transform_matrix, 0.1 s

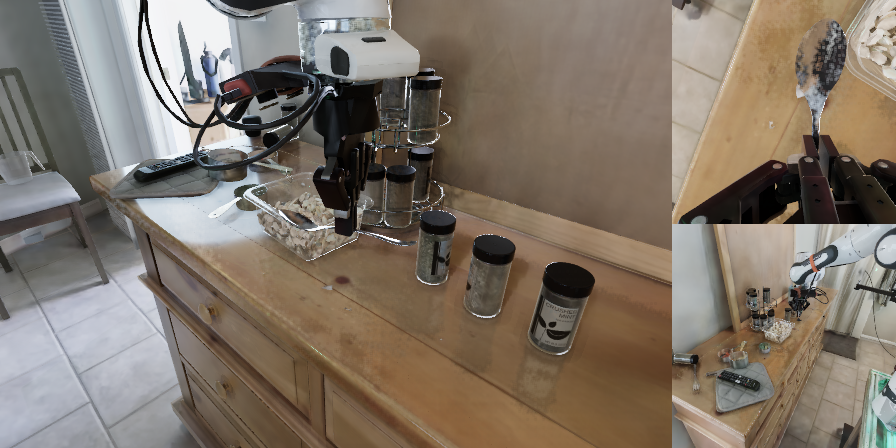R 574 -270 100, -3 -1 -100, 88 47 -3, 8. Camera 283 -586 332, 58 66 -48, 75 -66 -2
matrix: -0.469 0.883 -0.031 0.574 0.883 0.469 -0.012 -0.270 0.004 -0.033 -0.999 0.100; gripper: 0.008

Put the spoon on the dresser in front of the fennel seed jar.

matrix: -0.447 0.895 -0.006 0.582 0.895 0.447 0.002 -0.351 0.005 -0.004 -1.000 0.077; gripper: 0.000
